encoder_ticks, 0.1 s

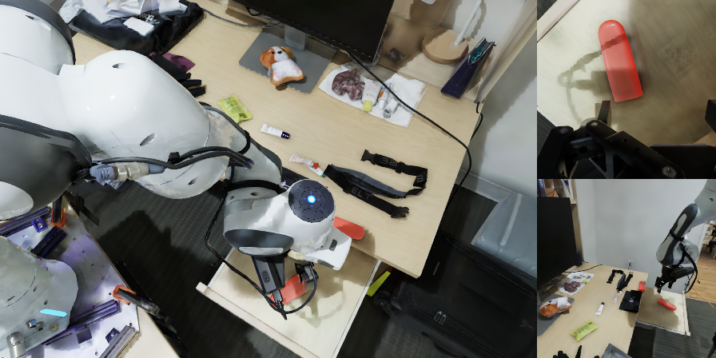R joints -28 30 -5 -129 10 160 -18, 437 -297 52, -1 1 -100, 38 92 1, 87. Camera 231 -433 931, 30 34 -89, 74 -67 0
1727,2394,1995,582,2156,3865,1843,87

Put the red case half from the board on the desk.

1676,2405,2015,565,2135,3899,1738,88
